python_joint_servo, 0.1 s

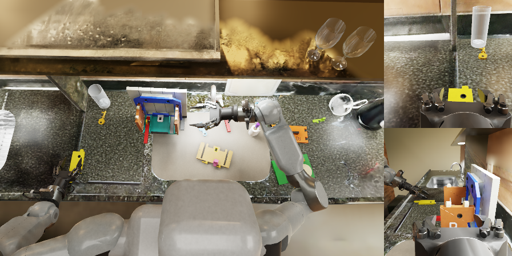R joints -33 45 5 96 37 -20 -69, 455 -12 217, 1 97 -26, 100 -1 1, 76. L joints 9 23 84 -111 -76 -31 -2, 304 519 49, 87 -2 -49, -3 -100 0, 70. Camera 50 -5 1217, 33 -1 -94, 1 -100 1
right.servo_j([-0.577, 0.790, 0.085, 1.679, 0.644, -0.345, -1.206])
right.gripper.move(0.076)
left.servo_j([0.154, 0.408, 1.475, -1.937, -1.332, -0.546, -0.032])
left.gripper.move(0.070)

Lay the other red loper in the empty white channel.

left.servo_j([0.152, 0.388, 1.480, -1.927, -1.334, -0.548, -0.043])
left.gripper.move(0.069)
